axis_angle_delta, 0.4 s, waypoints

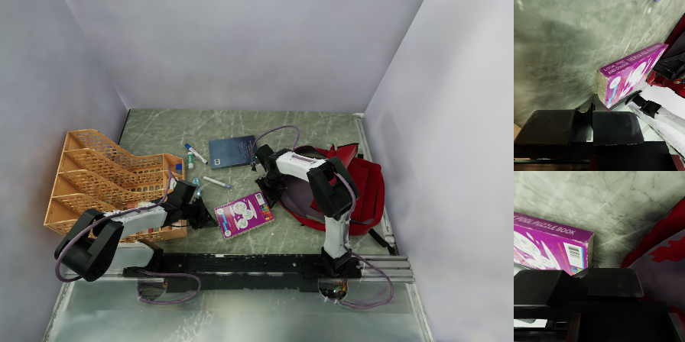R 239 -96 14, -11 20 -97, 52 -83 -23, 0. L 159 114 14, 24 -55 -80, 32 -73 60, 0. Camera -185 -18 960, 52 -2 -85, 0 -100 3

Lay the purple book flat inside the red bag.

right position: -0.1 0.7 -0.7; rotation: 0.94 -0.02 0.33 1.2
left position: 1.7 -2.1 2.4; rotation: -0.76 -0.61 -0.24 8.6
